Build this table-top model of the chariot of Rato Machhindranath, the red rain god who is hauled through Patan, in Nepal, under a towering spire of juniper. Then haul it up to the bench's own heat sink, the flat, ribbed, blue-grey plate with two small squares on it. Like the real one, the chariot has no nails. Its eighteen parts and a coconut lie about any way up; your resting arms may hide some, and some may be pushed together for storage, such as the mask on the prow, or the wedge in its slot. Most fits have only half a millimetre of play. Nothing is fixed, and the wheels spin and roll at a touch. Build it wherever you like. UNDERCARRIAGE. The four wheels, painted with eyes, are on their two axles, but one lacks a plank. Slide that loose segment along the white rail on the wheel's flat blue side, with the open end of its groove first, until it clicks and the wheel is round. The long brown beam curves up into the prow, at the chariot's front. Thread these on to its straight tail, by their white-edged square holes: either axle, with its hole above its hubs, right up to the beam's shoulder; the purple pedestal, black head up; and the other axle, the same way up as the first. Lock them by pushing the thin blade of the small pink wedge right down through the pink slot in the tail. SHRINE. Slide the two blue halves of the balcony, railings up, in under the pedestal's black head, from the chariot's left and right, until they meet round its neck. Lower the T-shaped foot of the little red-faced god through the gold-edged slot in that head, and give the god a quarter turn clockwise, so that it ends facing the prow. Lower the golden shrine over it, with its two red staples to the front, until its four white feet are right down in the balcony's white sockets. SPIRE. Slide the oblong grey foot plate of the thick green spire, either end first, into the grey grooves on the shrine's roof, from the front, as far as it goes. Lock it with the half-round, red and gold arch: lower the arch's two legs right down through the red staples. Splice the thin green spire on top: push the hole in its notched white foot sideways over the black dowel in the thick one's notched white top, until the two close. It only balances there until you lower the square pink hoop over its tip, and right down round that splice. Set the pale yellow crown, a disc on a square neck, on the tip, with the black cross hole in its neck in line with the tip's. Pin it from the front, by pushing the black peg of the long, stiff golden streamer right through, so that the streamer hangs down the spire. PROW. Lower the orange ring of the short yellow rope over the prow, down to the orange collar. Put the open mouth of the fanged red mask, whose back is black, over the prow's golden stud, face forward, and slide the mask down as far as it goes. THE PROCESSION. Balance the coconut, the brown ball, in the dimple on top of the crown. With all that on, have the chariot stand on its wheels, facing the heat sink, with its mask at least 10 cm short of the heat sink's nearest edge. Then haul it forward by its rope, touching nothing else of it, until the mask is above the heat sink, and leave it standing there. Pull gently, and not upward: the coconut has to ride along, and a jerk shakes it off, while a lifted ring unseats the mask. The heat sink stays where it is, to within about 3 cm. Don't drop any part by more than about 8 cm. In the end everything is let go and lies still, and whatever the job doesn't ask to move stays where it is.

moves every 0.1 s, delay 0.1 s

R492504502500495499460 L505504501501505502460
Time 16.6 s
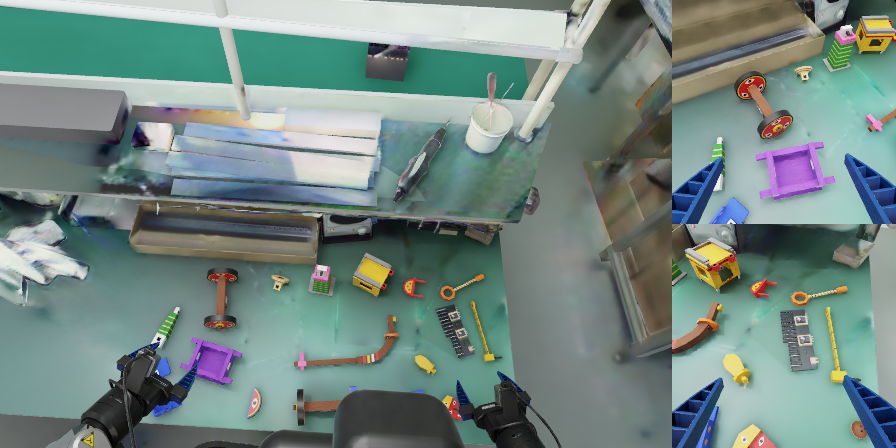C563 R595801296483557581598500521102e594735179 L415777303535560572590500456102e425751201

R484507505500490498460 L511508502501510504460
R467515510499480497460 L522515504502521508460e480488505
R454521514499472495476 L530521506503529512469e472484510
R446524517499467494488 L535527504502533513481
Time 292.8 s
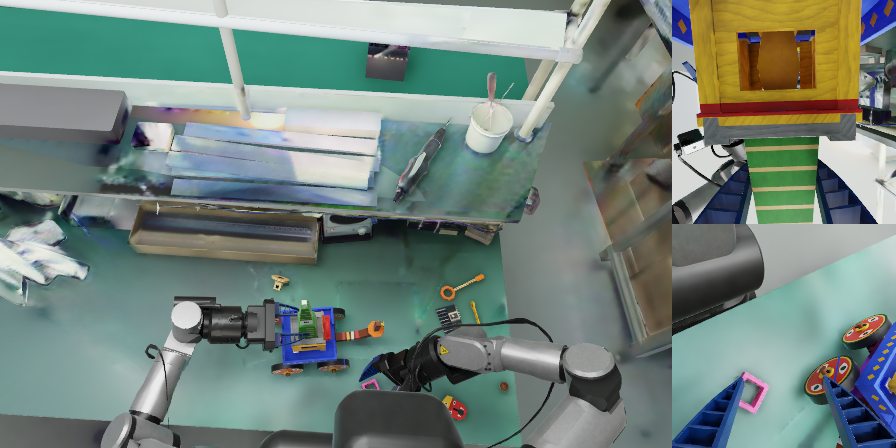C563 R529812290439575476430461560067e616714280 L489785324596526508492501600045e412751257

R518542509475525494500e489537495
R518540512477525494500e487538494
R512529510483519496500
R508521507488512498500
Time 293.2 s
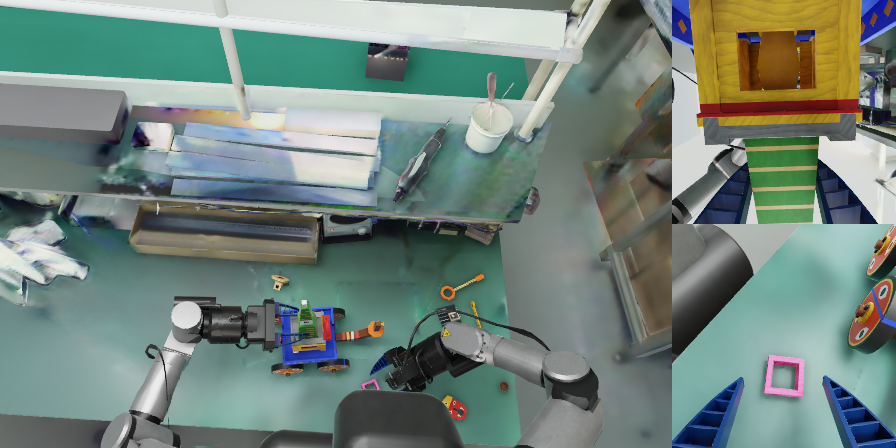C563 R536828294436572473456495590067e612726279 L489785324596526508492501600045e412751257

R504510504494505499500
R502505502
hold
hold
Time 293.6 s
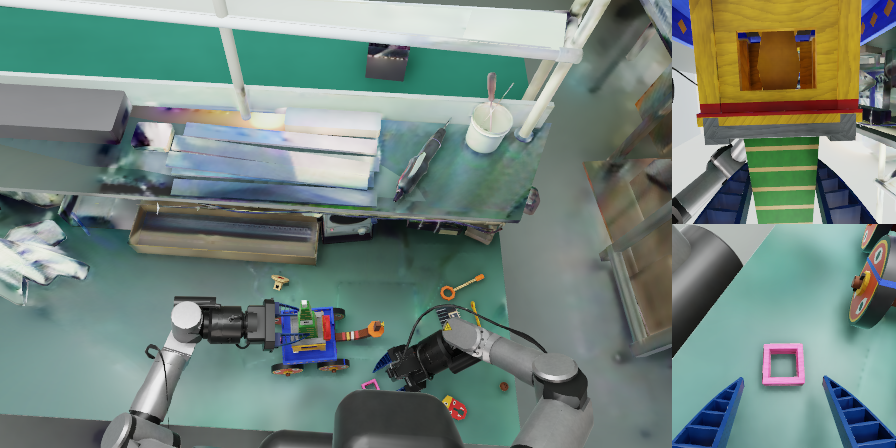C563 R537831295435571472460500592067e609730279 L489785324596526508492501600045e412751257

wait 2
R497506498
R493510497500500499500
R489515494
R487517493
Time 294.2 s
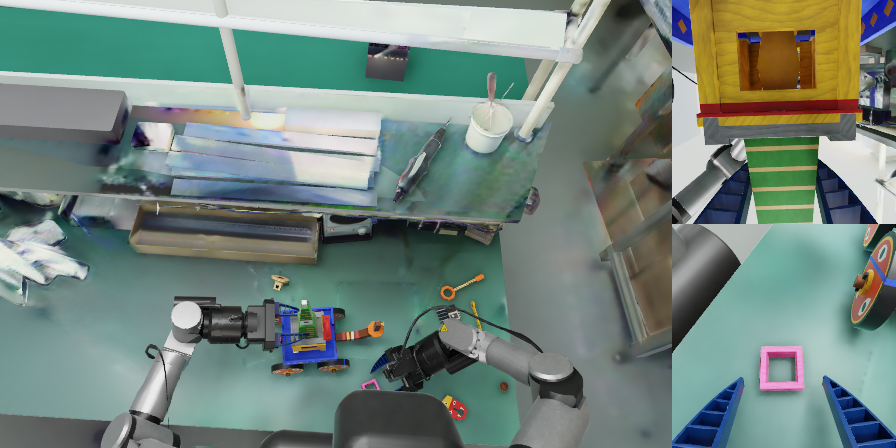C563 R535833295436571472460500592067e607732279 L489785324596526508492501600045e412751257

R489515494
R492511495
R497507497
R500503498
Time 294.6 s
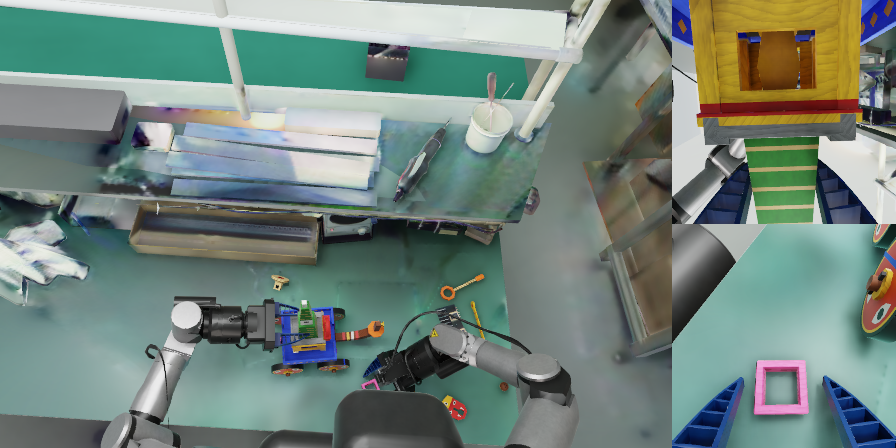C563 R531838293436571472460500592067e604735280 L489785324596526508492501600045e412751257

R501502500
hold
hold
hold
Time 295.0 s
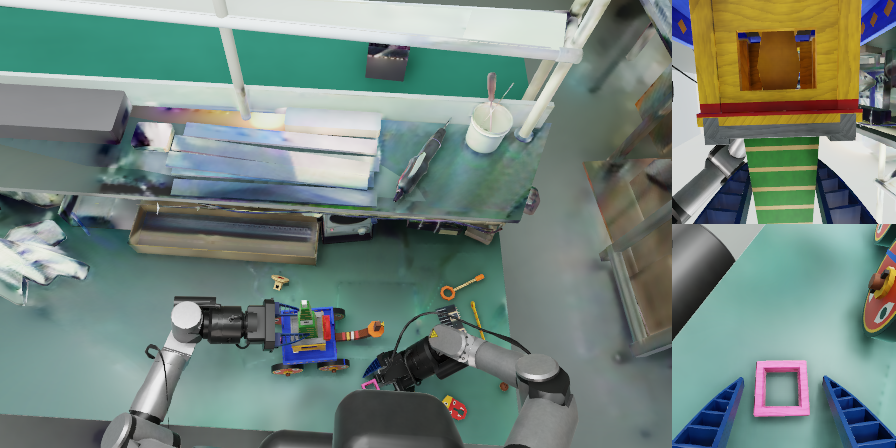C563 R531838293436572472460501592067e604735280 L489785324596526508492501600045e412751257

R501501499500500499461
R501500499500500499461
R500499500500500500473
R500500501500500500487
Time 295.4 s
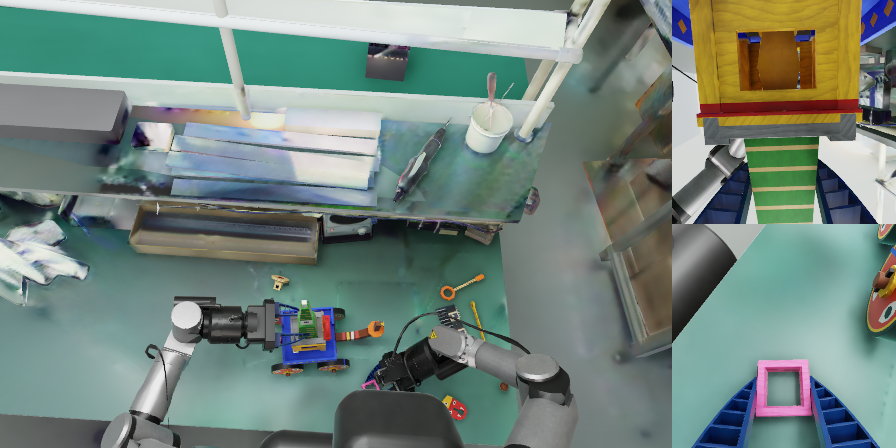C563 R531838293437572472460501592042e604735280 L489785324596526508492501600045e412751257

R500500501500500500487
R499500499500500500487
hold
hold
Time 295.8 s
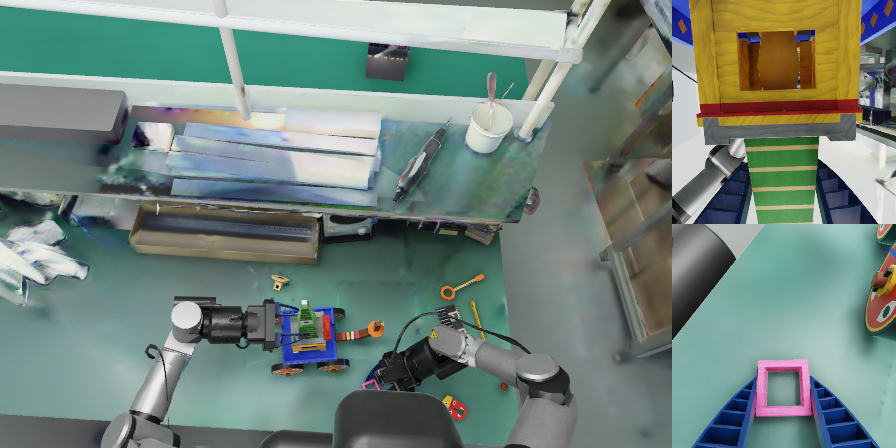C563 R531838293436572472460501592042e604735280 L489785324596526508492501600045e412751257

hold
hold
R500493500
R500487500
R497471502
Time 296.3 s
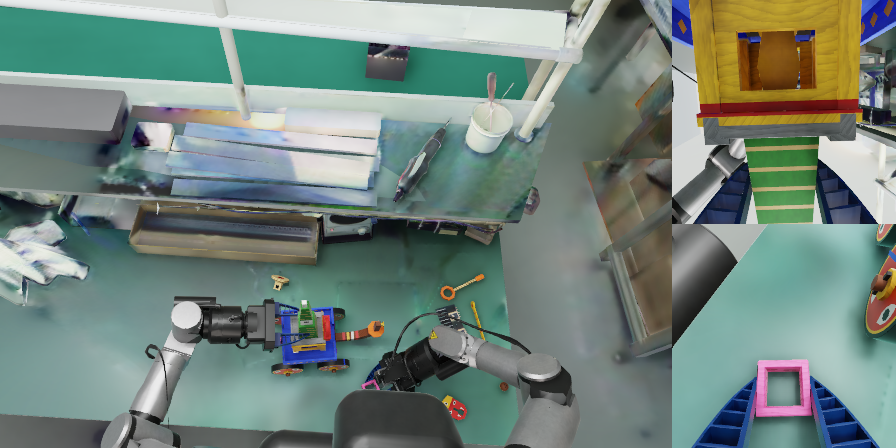C563 R531837293436572472461501592042e605733280 L489785324596526508492501600045e412751257

R494459502
R487447505501500501490
R482443506501501500490
R477439508501501500490
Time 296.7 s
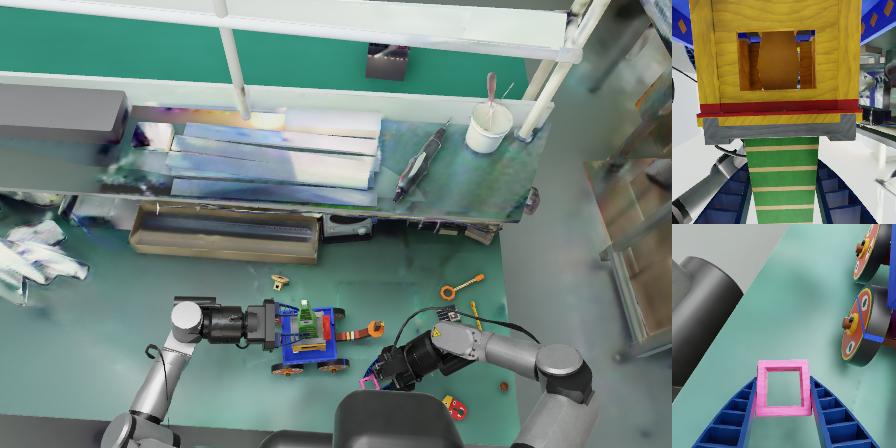C563 R528820294436572473463502593042e610722282 L489785324596526508492501600045e412751257

R476438508501501501490e506467505
R476438509e504470503
R474437509502501501490
R474437511502502500490
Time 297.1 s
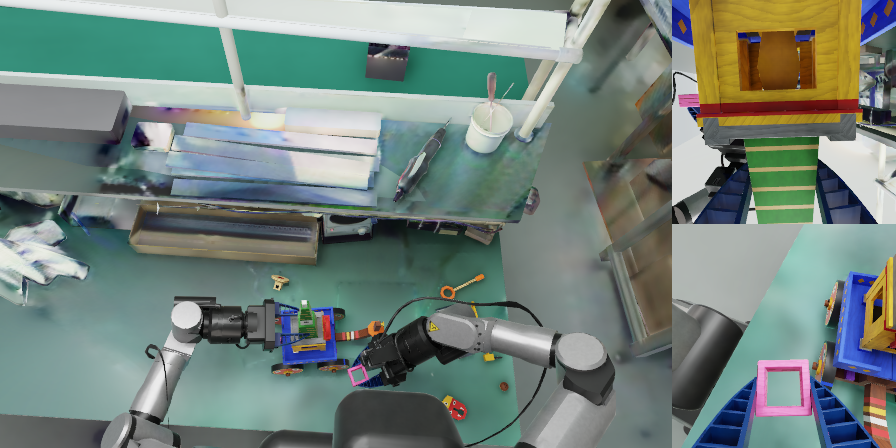C563 R518796296435572474466503594042e612708285 L489785324596526508492501600045e412751257

R475437511
R475437511502501501490e494474505
R474438512502502501490e493477504
R474438512502503501490
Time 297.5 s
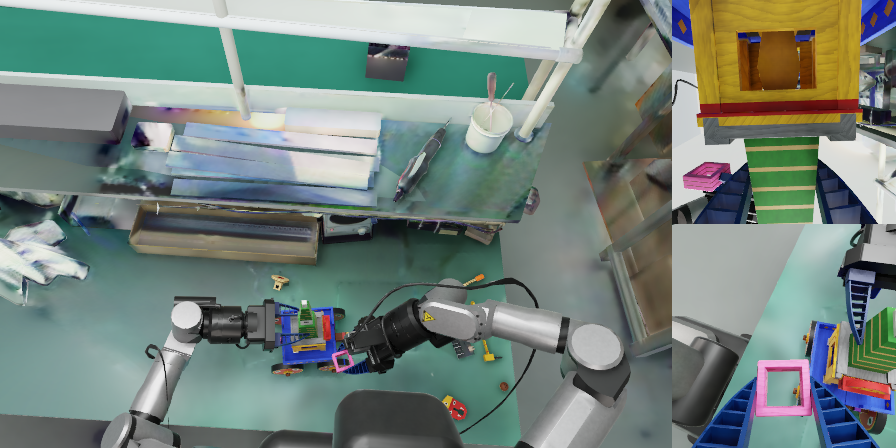C563 R508771300434572477469502595042e609695288 L489785324596526508492501600045e412751257

R474438513501503501490
R474439514501502500490
R474439518502503500490
R472441522502505501490e478481509
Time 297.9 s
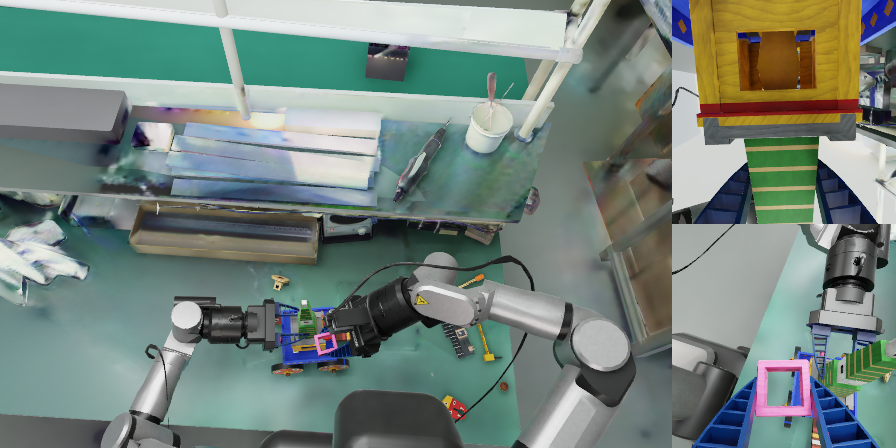C563 R498747305433572481474502597042e603685290 L489785324596526508492501600045e412751257

R473444526501507501490e475484509
R478464532501508501490
R483481537501509501490
R493507531500508500490
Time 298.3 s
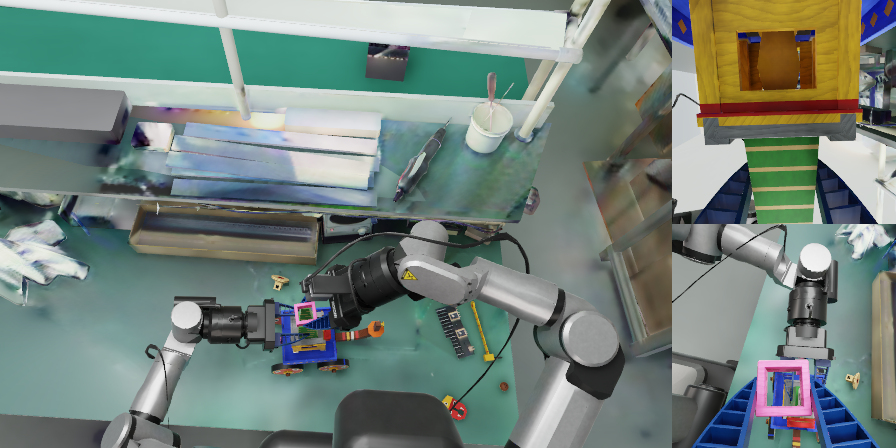C563 R488729316431571489485501599042e595679293 L489785324596526508492501600045e412751257

R499523524500506500490
R502524512500504499490
R502517504
R500507499e501508502
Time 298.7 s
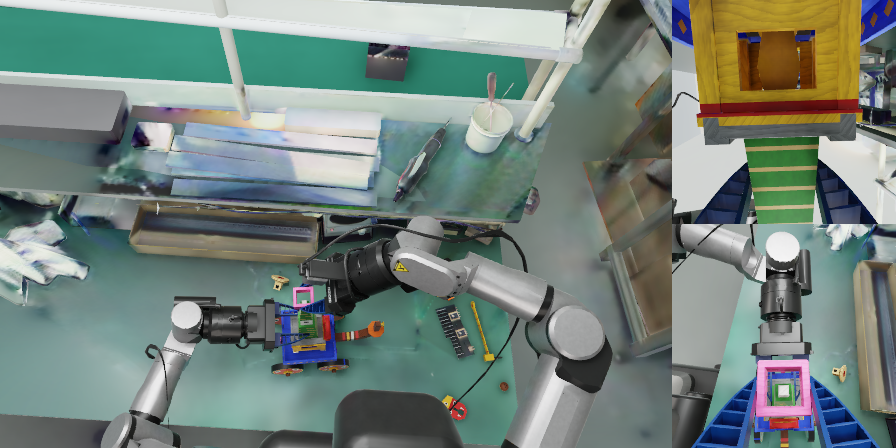C563 R487735324430572495492500600042e593682295 L489785324596526508492501600045e412751257

R501503500e501507502
hold
hold
hold
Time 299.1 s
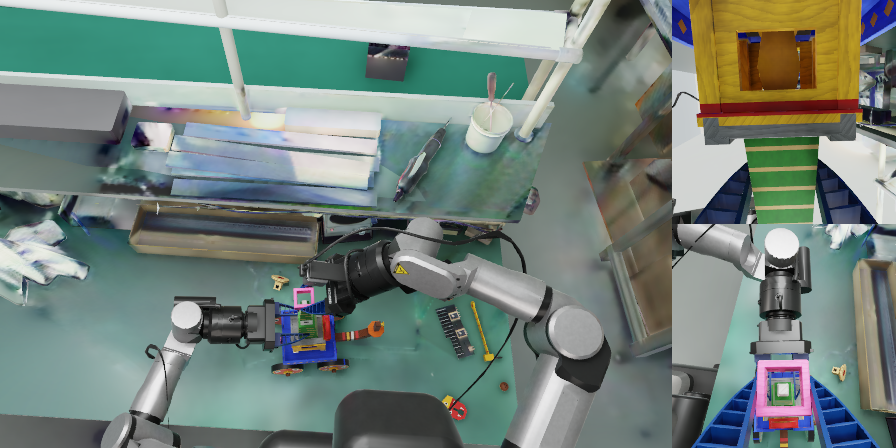C563 R488736324430572495493500600042e593683295 L489785324596526508492501600045e412751257

R499501499498498499490
R500501500497497497490
R499507502497498497490
R499512501498498498490
R500518499
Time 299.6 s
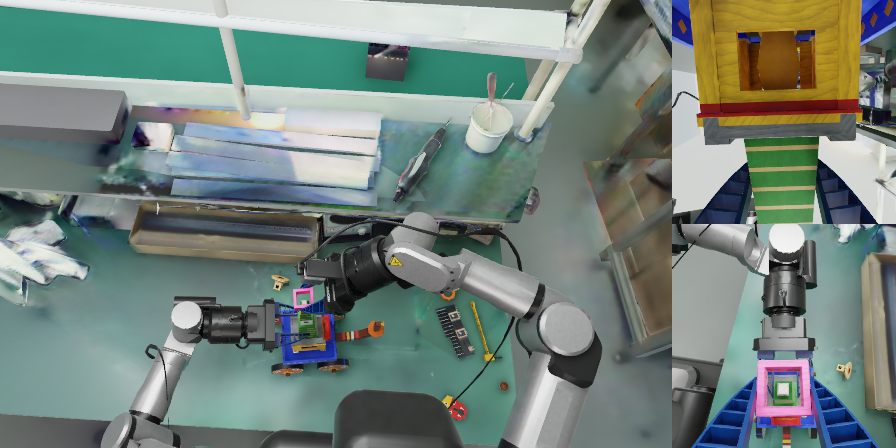C563 R487738324433574491490503599042e590684297 L489785324596526508492501600045e412751257

R501521499
R501523499
R501523498
R501523498501500500490
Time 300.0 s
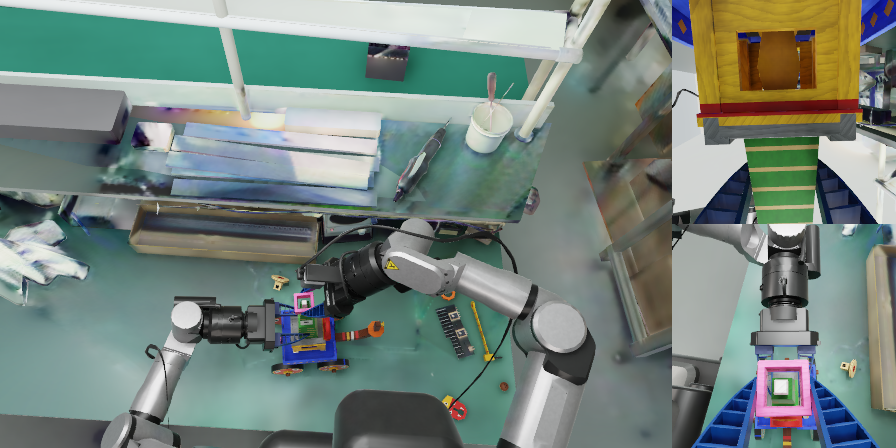C563 R488747325433574490489504599042e590688298 L489785324596526508492501600045e412751257

R500523498
R501521498
R501519498
R501513498
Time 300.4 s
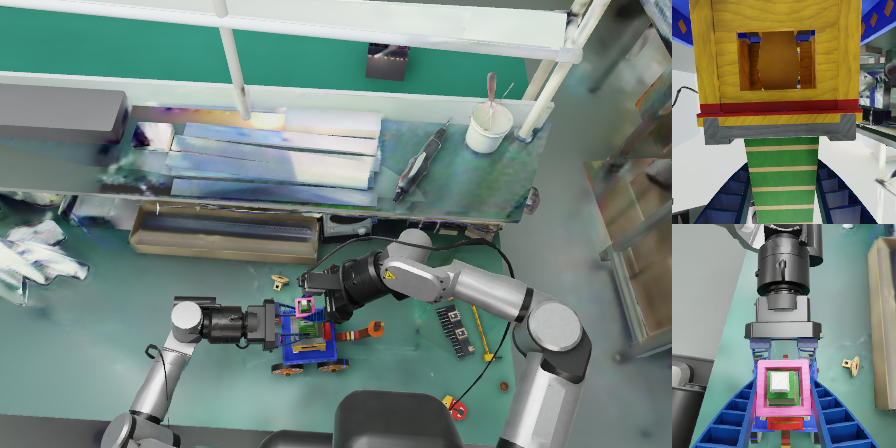C563 R488754324433574491490503599042e591692298 L489785324596526508492501600045e412751257

R500508498e501509501
R500504500e500507500
R499501498
hold
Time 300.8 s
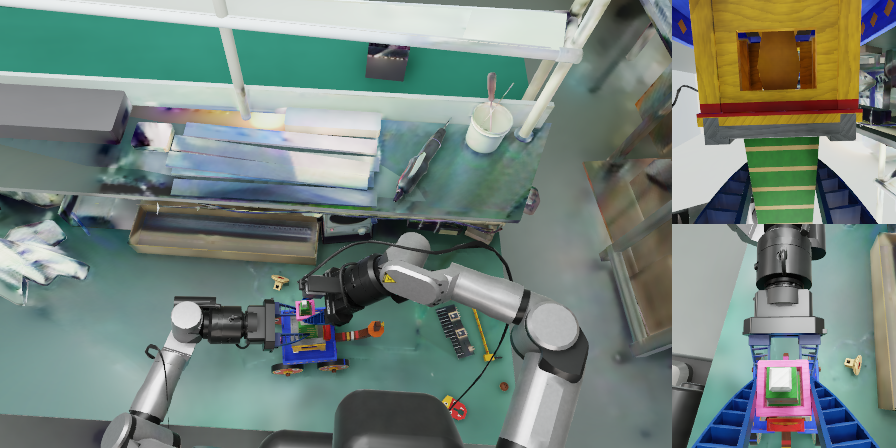C563 R488757324433574491490503599042e591694298 L489785324596526508492501600045e412751257

hold
R500502499500500502490
R500503499501501504490
R500507499501501504490
R500509499
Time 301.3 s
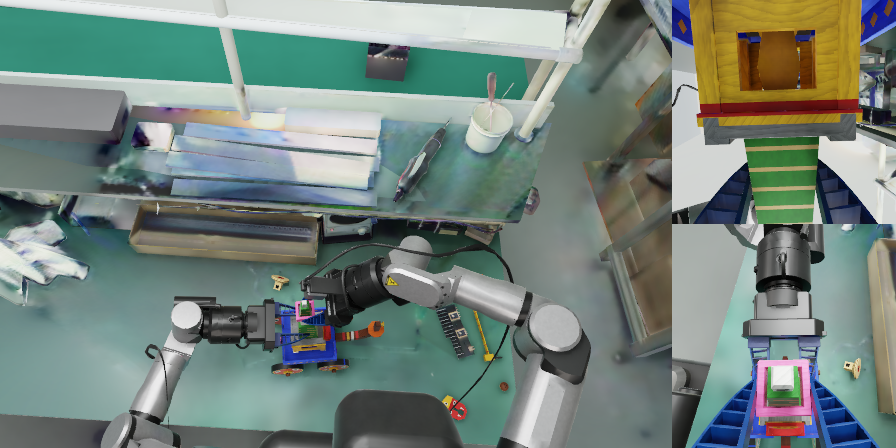C563 R487758324430571492490502600042e592696297 L489785324596526508492501600045e412751257

R500510500
R500510500
R500511501
R500511501
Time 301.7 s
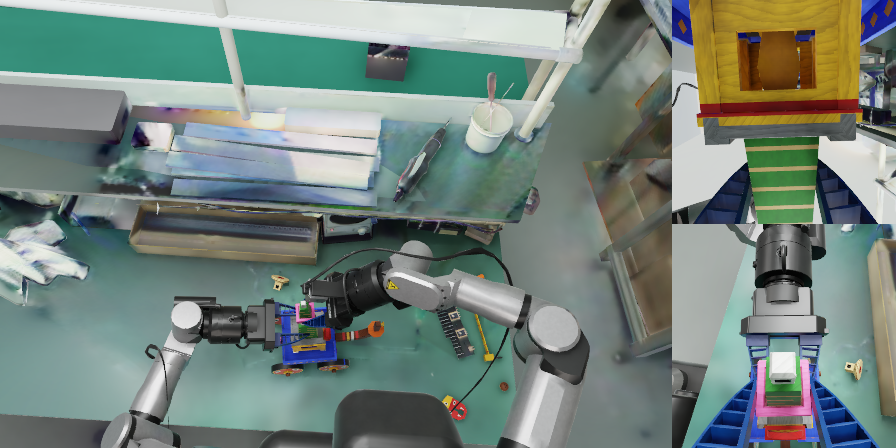C563 R487761324430571492490501600042e593698297 L489785324596526508492501600045e412751257

R500509500
R500506500
R500503500
R500503500
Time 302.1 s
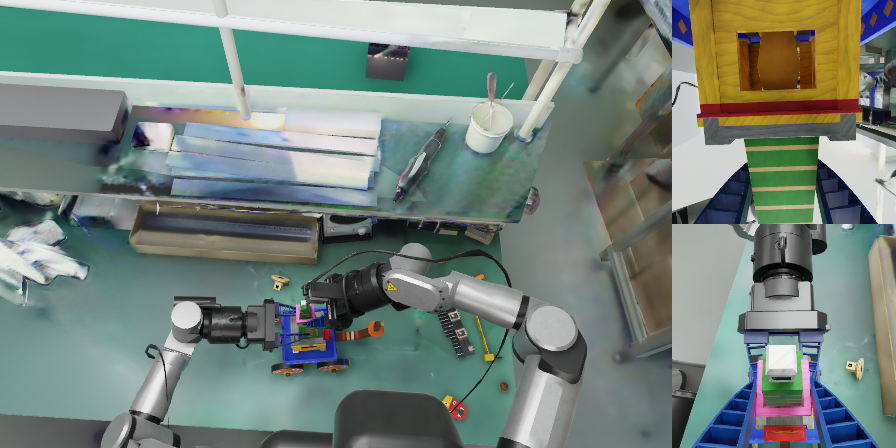C563 R487764324430571492491501600042e593699297 L489785324596526508491501600045e412751257

R500503500
R500503500
R500503500
R500503500
R500503500
R500503500
R500503500
R500503500
R500503500
R500503500
R500503500
R501502500
R501502500500501499490
R501501500500501498490
R501501500
hold
R500500500
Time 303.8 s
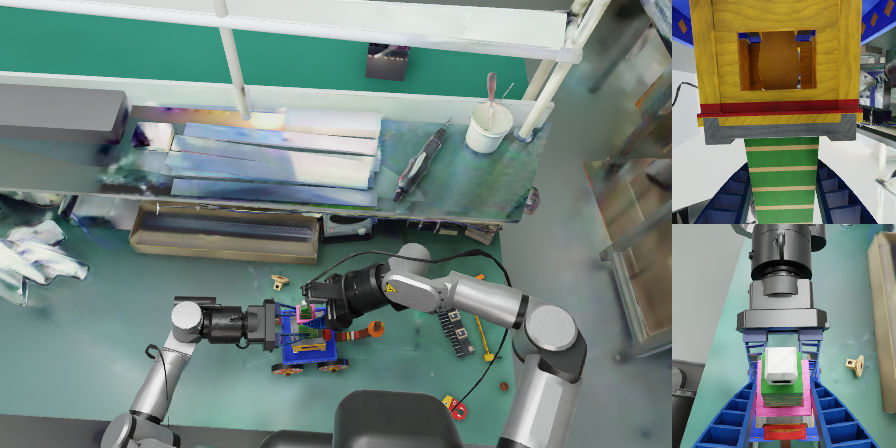C563 R488764324430571493491501600042e593699297 L490785324596526508492501600045e412751257

R499501500
hold
hold
R498500500
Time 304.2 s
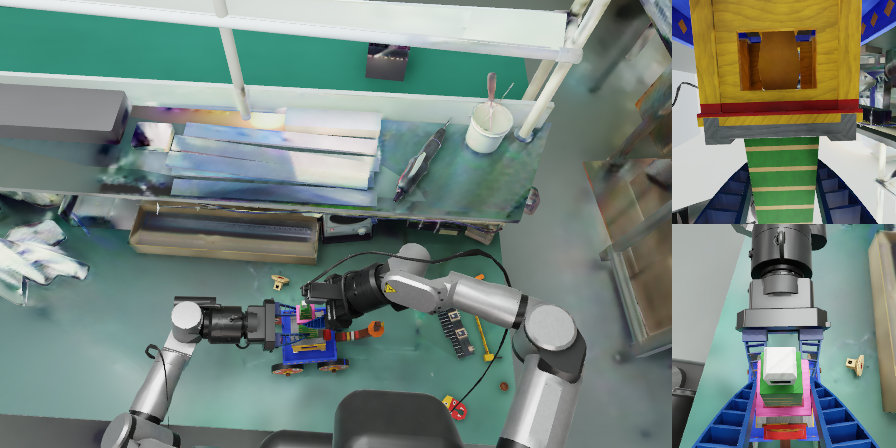C563 R487765324431572493491501600042e592698298 L489785324596526508492501600045e412751257

R499500500
R500500500
R500501500
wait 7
R500501500500501497490
R500502500500502495490
R500503501501501496490
R500506500501501497490
R501509500
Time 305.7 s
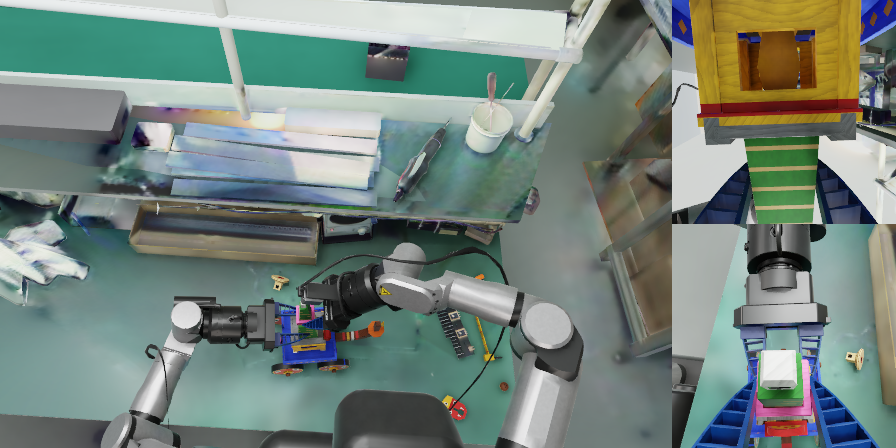C563 R487766324434575495494502600042e590697298 L489785324596526508491501600045e412751257

R501512499
R501513499
R502515498
R502513498
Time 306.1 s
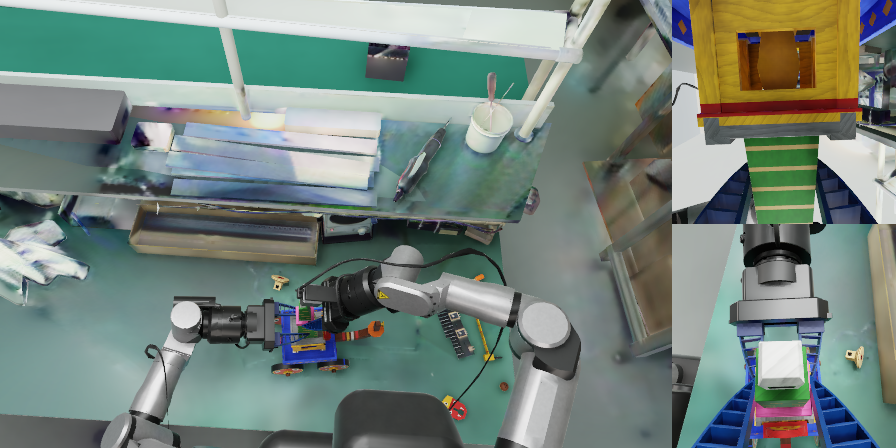C563 R487769324435575495494501600042e590697298 L489785324596526508491501600045e412751257

R501509499
R501506499
R501504499
R501502499
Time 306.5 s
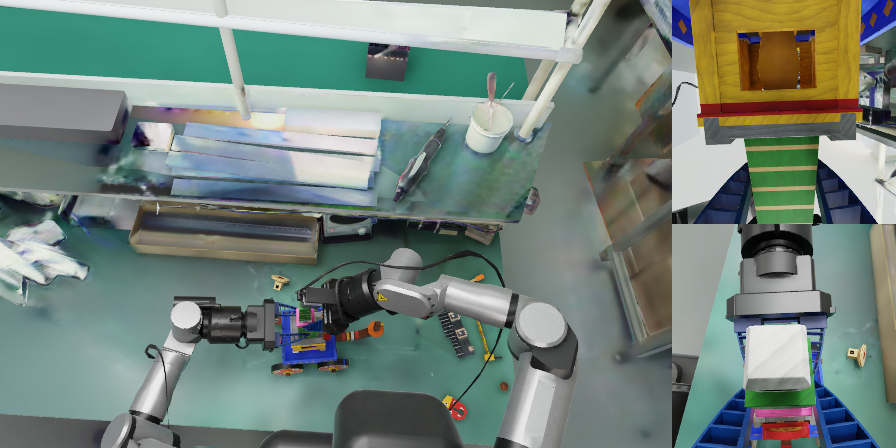C563 R487771324435576495494501600042e590699298 L489785324596526508492501600045e412751257

R501502499
R501502499
R501502499
R501502499
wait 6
R501501499500500500514 L500500500500500500514
R501501499500500500514 L500500500500500500514
R501501499500500500511 L499500500500500500510
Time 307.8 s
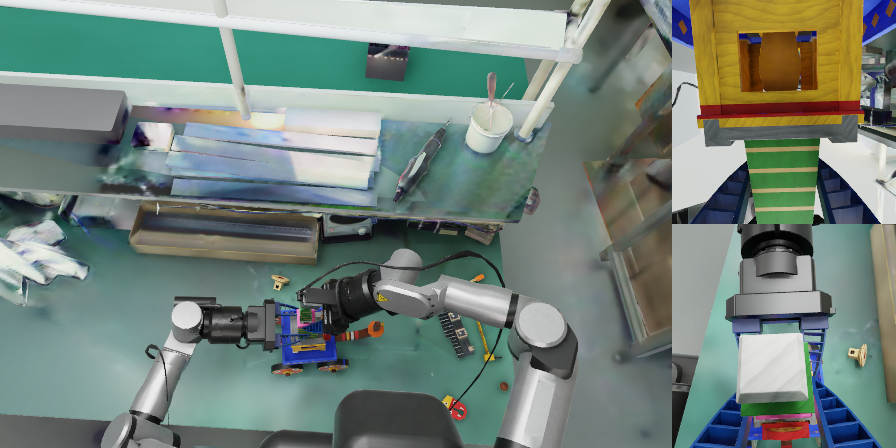C563 R487772324435576495494501600048e590699298 L490785324596526508492501600052e412751257

hold
hold
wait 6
R504496501 L495498500
R507492501 L491497500
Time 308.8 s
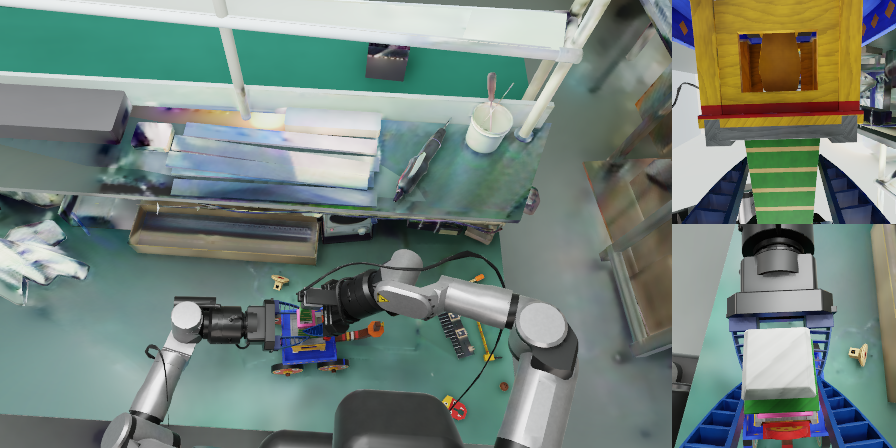C563 R488772324435576495494501600054e591699298 L489785324596526508492501600057e412751257

R514483501 L480495500
R520476500 L473493499
R527479501503495497500 L466498505499497502500
R531486499507490494500 L464503510497494503500
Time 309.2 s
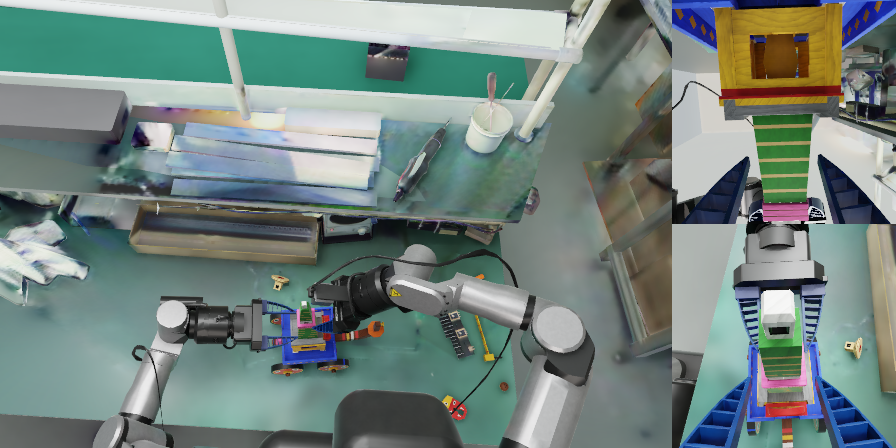C563 R496765324436577495491500600054e596695296 L479783324596526509491501600057e408748256

R537499497511482491500 L463516522494488507500
R541510496514475487500 L464526532492484511500
R544518495514472485500 L467535538491480514500
R544520494514470485500e505504497 L470538542490478515500e502501502
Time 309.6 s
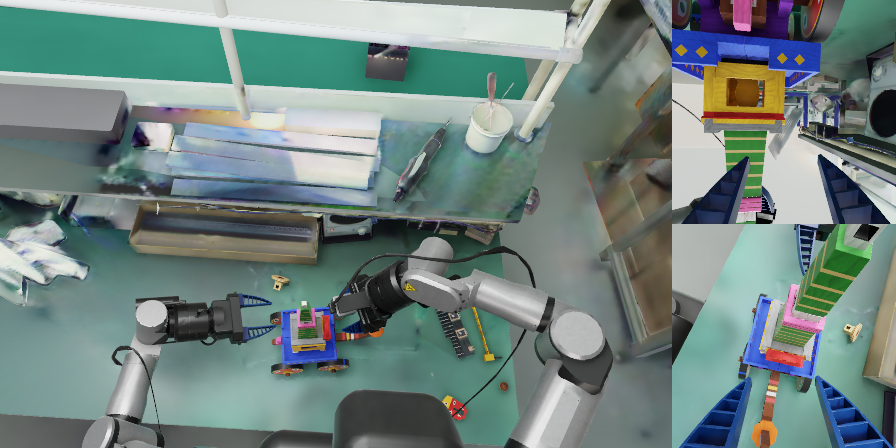C563 R510767323449586492463487592054e600692294 L465790334589538523472508596057e406745256

R545523494512469485500e505507498 L476542540489476516500e504503503
R542523492509468486500 L482541542489474516500
R543524493507467486500 L492542535488475517500
R544525493506467486500 L498539530489477516500
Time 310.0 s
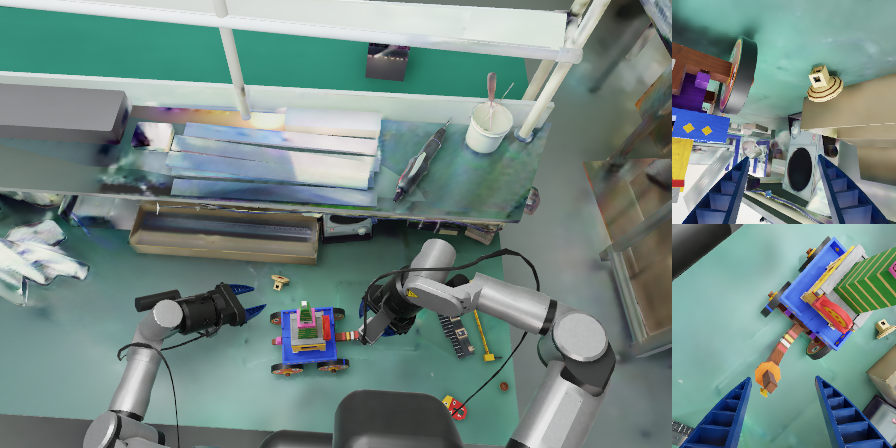C563 R529776322473596490423484562054e601693293 L454808350565563543436514575057e406745258

R526515495503482491500 L504523517494487510500
R526516494501481491500 L508519511495490509500
R518510497500485494500 L507516511495489508500
R525516495500481492500 L515519512494488510500
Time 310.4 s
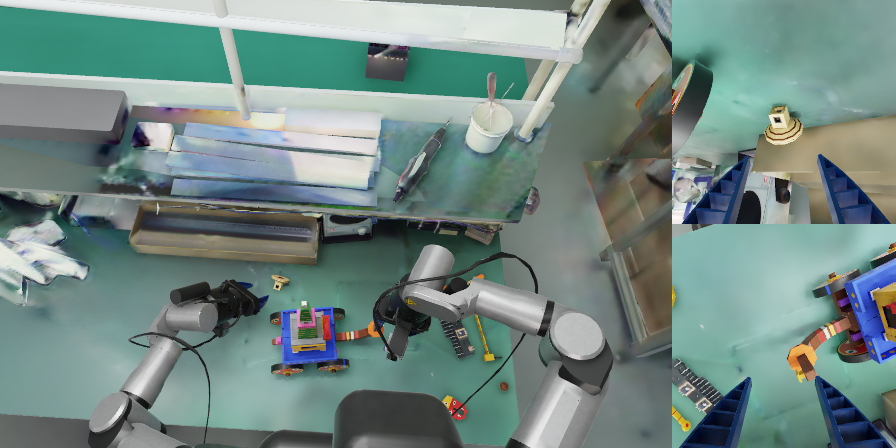C563 R541783320490599489406494532054e601694293 L454820358542577548418511556057e408743265

R518511498501485494500 L512515511495489508500e520513514
R526517494499481491500e495495502 L520514510495489509500e528518514
R535522495499470489500e493496503 L521516511494485509500
R543527495497466486500 L523510508496490506500
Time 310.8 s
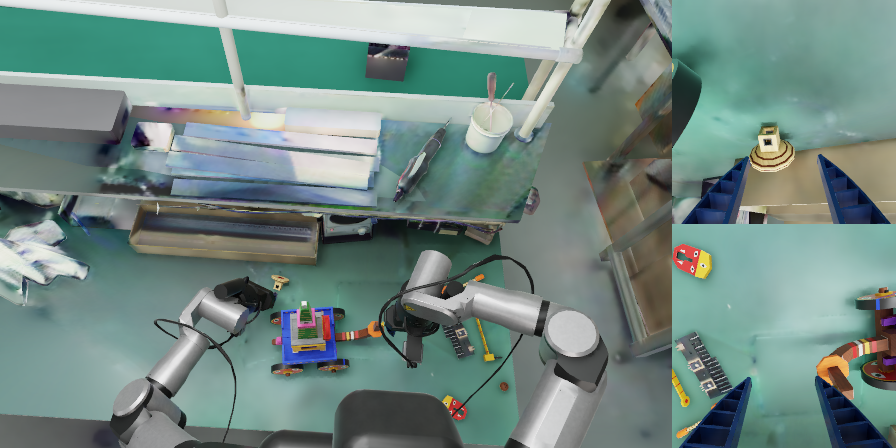C563 R551790319504599489400504503054e600695294 L457827362522586546407504538057e416747271

R542527493496466486500 L515506504498495503500
R542529493494467486500 L506502502
R542530491492467486500 L504501500
R541530492491467486500 L502500501
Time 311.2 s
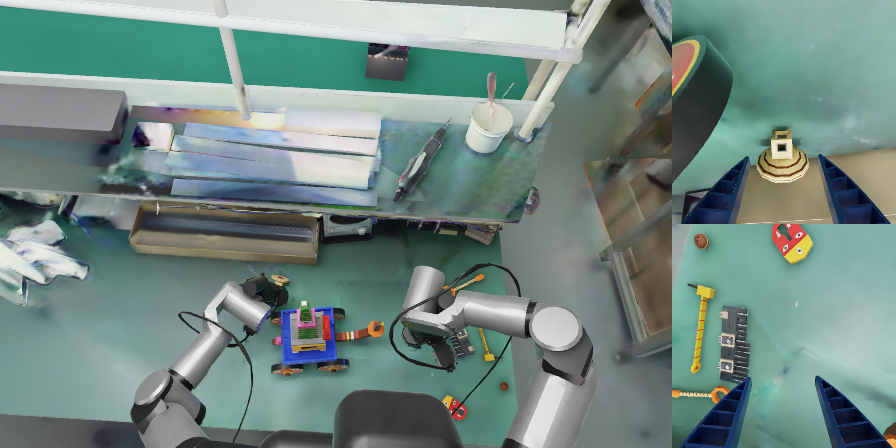C563 R568801318528596492414522454054e597698295 L462830363515588545405501531057e423750275

R542530492490467486500 L502499501
R542531492488468486500 L502499500
R542532492487469486500 L503499500
R541532493486469486500
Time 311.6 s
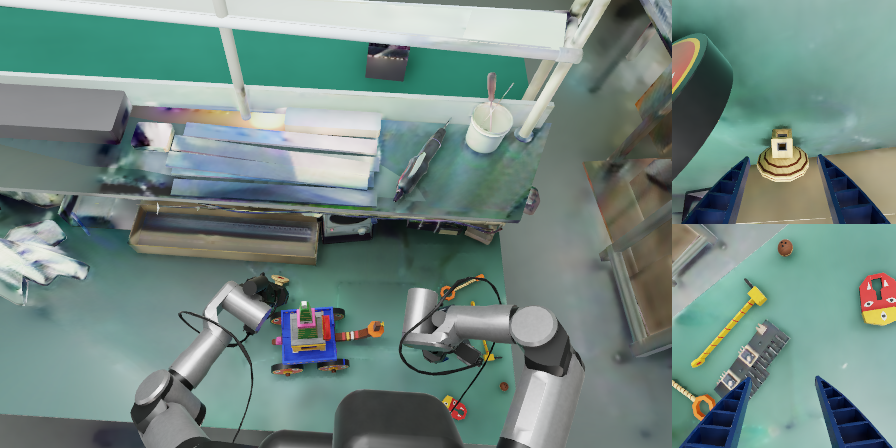C563 R585813316549587498452526416054e595705296 L462829363515588545405501531057e423750275

R542533493486469485500e499537494
R540532494486472485500e501542490
R536533488485475486500
R526524493489481490500
